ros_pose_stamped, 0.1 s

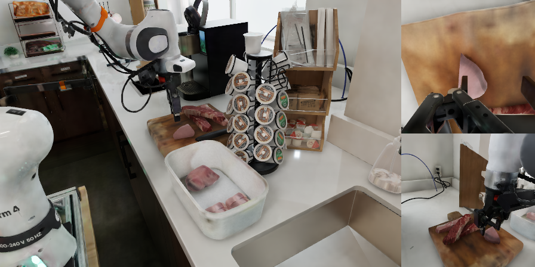R 458 271 101, 0 0 -100, 18 98 0, 66. Camera 199 -550 512, 34 80 -50, 90 -43 -8
pose: {position: {x: 0.4575, y: 0.2709, z: 0.1013}, orientation: {x: 0.092, y: 0.996, z: 0.000, w: 0.002}}
gripper: {position: 0.0663}

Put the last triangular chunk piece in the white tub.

pose: {position: {x: 0.4690, y: 0.2579, z: 0.1011}, orientation: {x: 0.106, y: 0.994, z: 0.000, w: 0.002}}
gripper: {position: 0.0667}
